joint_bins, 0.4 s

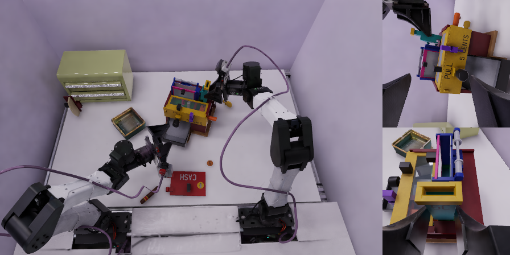R joints 7 108 80 -2 -61 -28, 457 -104 201, 30 92 -24, 95 -31 2, 34. L joints -38 67 19 42 23 75, 265 52 189, 47 -88 -9, -30 -6 -95, 86. Camera -156 -6 958, 51 -3 -86, -4 -100 1

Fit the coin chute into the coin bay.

127 128 131 124 129 126 0 128 128 128 128 128 128 255
